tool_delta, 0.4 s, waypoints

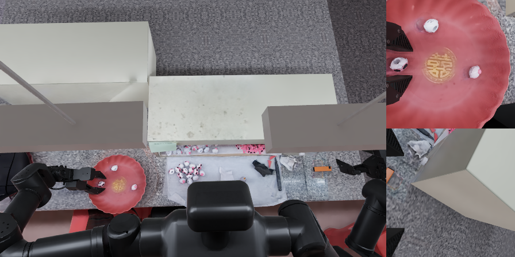R 602 1104 243, -29 83 48, 85 -1 52, 108. L -396 1260 141, 39 92 0, 0 1 -100, 39. Camera 1283, 0 95 30, 100 0 0

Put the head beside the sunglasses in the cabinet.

L498501502500500499475
